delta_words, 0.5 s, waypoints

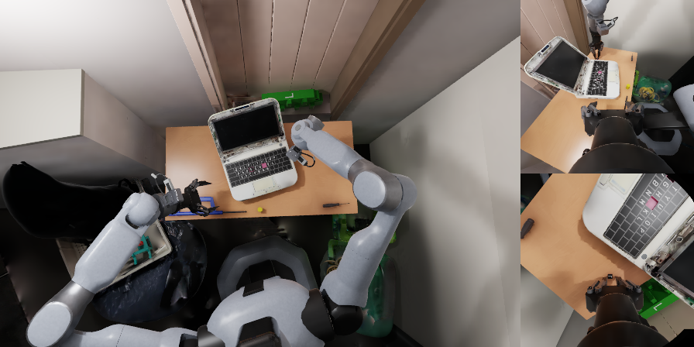R 176 1352 310, 10 98 14, -81 0 59, 26. L -169 1237 93, 62 76 19, 34 -4 -94, 87. Camera 1363, 0 99 14, 100 0 0

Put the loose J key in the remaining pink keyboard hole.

R near 6 tipaway 0 close 26 L left 1 tipaway 0 close 1
